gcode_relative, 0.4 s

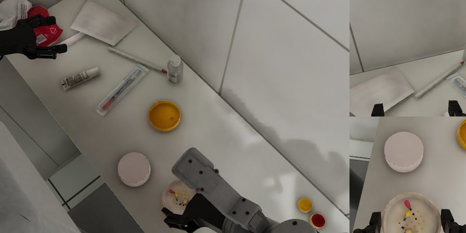R 242 -92 77, -14 69 -71, 98 19 0, 68. L 253 333 104, 94 -24 -26, -25 -97 0, 72. Camera 144 -191 699, 27 33 -90, 77 -64 0

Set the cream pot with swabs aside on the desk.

T1 G91 G1 X29.7 Y-20.5 Z4.9 A0.1 B0.2 C-2.8 S57.4
